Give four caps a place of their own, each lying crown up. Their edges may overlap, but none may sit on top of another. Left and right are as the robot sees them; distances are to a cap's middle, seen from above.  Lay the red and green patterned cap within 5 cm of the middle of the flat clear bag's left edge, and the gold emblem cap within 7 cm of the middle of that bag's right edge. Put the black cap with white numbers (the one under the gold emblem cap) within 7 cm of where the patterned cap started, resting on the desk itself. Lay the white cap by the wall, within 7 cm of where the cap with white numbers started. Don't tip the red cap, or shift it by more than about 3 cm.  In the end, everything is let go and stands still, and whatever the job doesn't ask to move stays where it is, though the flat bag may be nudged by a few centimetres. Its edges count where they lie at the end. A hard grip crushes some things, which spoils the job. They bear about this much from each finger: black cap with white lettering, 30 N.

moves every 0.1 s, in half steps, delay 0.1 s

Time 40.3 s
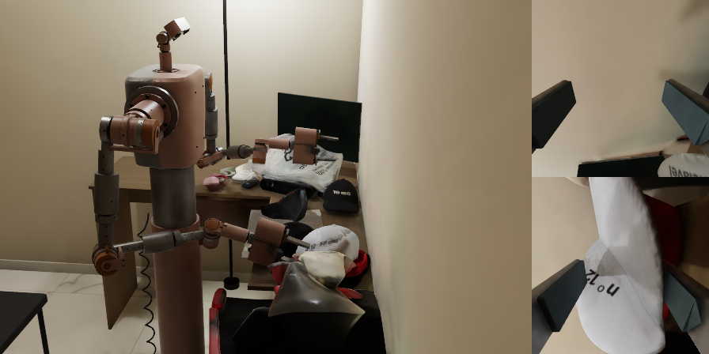C519 R531690623596524485477597505050e383681606 L568651768599507489493600501078e443677833

R508474499497500488460
R508472499497500488473
R506474499495500488482
R506478497493500489486
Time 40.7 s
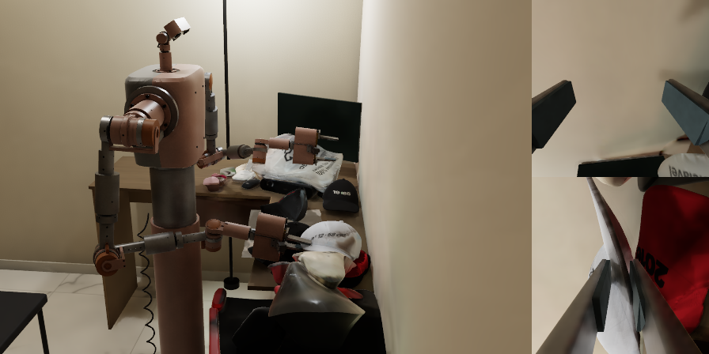C519 R534682622598513484488599505014e384681606 L568651768599507489493600501078e443677833

R506476497493498489488
R506476499495498490490
R506476499497500490492
R506474501497500488493
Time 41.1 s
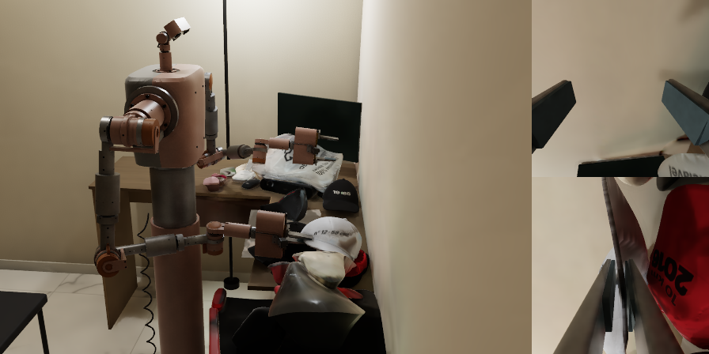C519 R535676622599504484496600502007e385681603 L568651768599507489493600501078e443677833

R508472501495500488495
R509442505497500490500
R509408509499500494500
R503410530502498496500
